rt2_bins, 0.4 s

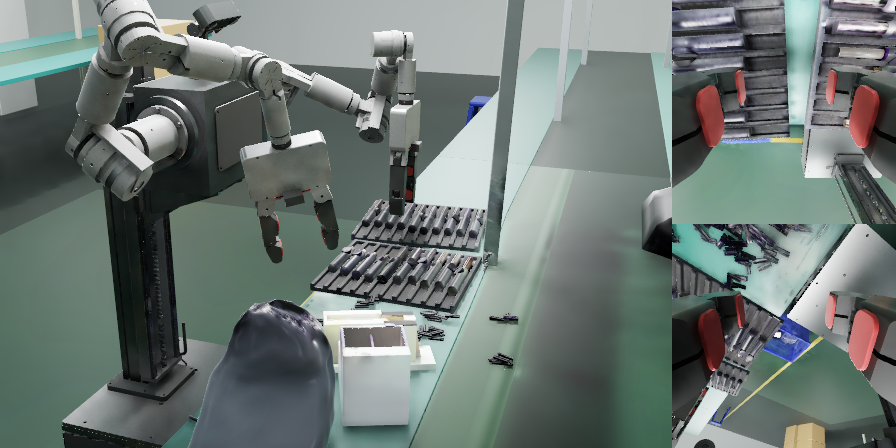R 296 -116 182, -1 37 -93, -86 -47 -18, 106. L 386 419 125, 0 -3 -100, -2 -100 3, 106. Camera 935 -1681 852, -32 88 -34, 94 34 0

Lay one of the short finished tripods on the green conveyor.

0 112 183 85 144 158 88 0 128 128 128 128 128 128 0
